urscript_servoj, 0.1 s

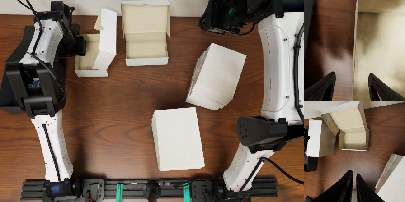R joints 5 119 142 -82 -24 9, 463 -142 324, 41 44 -80, 17 -90 -41, 3. L joints 6 145 128 -65 1 2, 525 309 41, 15 1 -99, 6 -100 0, 45. Camera 66 13 790, 33 -3 -94, 1 -100 3
servoj([0.0814, 2.0786, 2.4703, -1.4350, -0.4238, 0.1593]) # right
rq_move(246) # right
servoj([0.1022, 2.5289, 2.2330, -1.1286, 0.0245, 0.0264]) # left
rq_move(129) # left

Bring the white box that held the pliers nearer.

servoj([0.1009, 2.5251, 2.2262, -1.1240, 0.0327, 0.0263]) # left
rq_move(131) # left
